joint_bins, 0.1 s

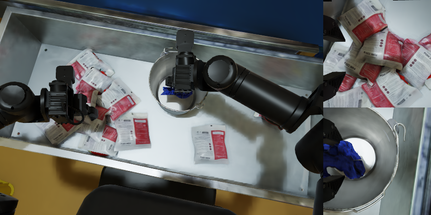R joints -64 -24 86 -85 -131 29 -68, 455 -14 197, 21 3 -98, 15 -99 0, 59. L joints -5 71 -33 -119 137 31 79, 271 315 169, -7 11 -99, 27 -95 -13, 60. Camera 159 3 991, 24 5 -97, 19 -98 0

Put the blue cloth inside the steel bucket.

130 130 130 133 131 128 132 136 127 126 124 131 124 132 132 150
